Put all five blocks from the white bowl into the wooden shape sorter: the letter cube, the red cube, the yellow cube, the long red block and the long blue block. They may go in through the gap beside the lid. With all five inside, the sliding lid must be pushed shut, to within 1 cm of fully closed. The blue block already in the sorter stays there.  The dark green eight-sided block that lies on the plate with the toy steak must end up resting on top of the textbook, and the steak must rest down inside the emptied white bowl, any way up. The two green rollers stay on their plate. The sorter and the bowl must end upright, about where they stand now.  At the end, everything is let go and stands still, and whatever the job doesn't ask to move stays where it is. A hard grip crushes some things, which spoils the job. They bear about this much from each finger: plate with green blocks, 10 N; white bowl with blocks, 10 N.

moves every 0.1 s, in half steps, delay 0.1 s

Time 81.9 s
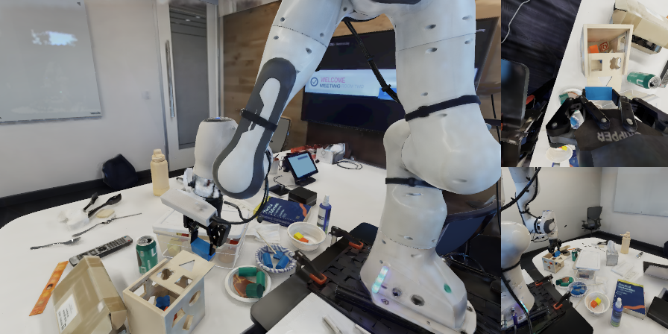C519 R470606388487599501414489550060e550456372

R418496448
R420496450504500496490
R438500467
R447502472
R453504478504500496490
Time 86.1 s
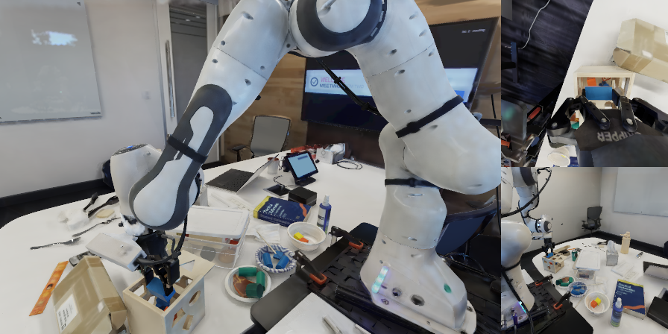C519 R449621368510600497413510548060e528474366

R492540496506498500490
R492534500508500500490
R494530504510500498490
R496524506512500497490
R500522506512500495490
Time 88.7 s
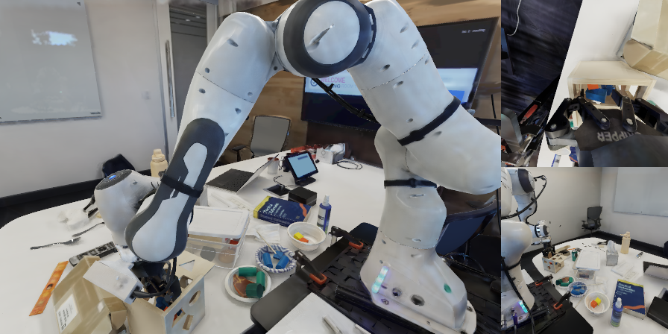C519 R450631369516598510413509549066e522481359

R476448495
R472428495
R484408499498494500500
R496398504496488500500
R527410523494480500500
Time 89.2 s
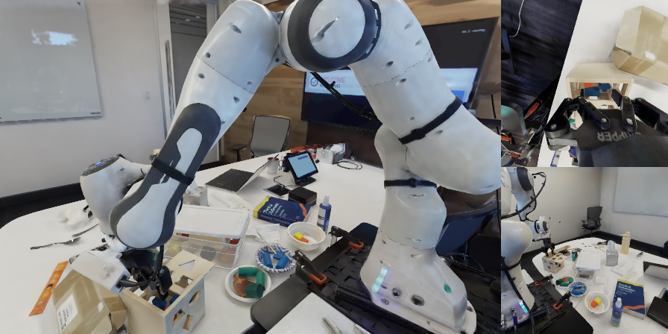C519 R445621368516598510413509548066e525478360

R554428540492472500500
R581456558490472498500
R597478568490472498500
R599490568490472500500
R599496564490472504500
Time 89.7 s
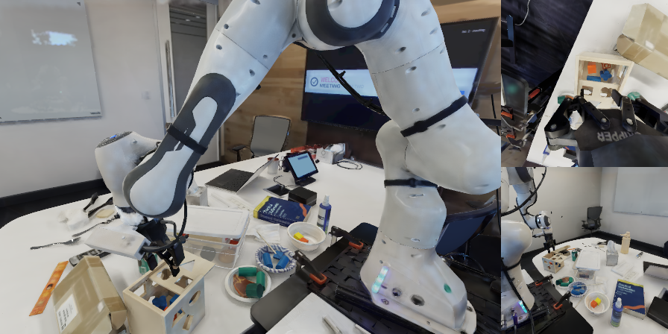C519 R453613376517598509408513537066e531470364

R597496560490472504500
R595496558490472506500
R595494558490470506500
R593492558490470506500
R593492558490470506500
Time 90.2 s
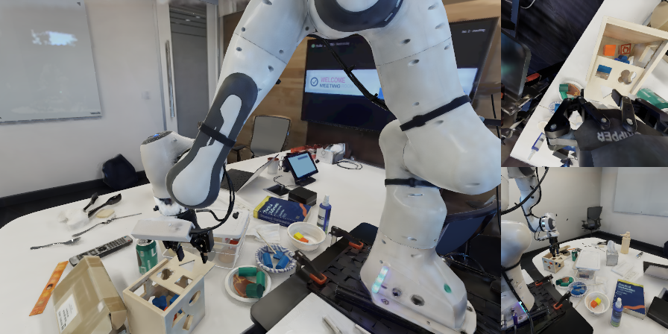C519 R469615389517598507404515522066e537465370

R593492558490472506500
R591494558490472508500
R591494558490472508500
R591496558492472508500
R591496556492472508500
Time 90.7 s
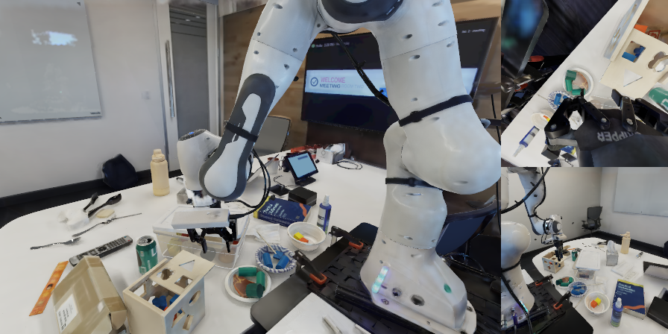C519 R484617401516599504402516507066e543461376

R591496556492470508500
R589496556492470508500
R589496556492470508475
R589496556494472508475
R589496556494472508479
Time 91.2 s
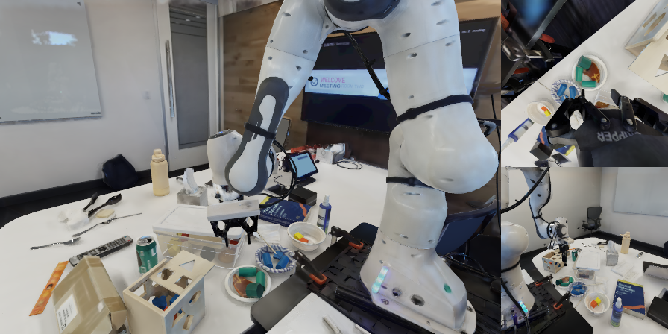C519 R497618411515599502401515494058e547459382

R587496556494472508489
R587498556494472508500
R585498556494470508500
R585500556494470508500
R584500554494470508500
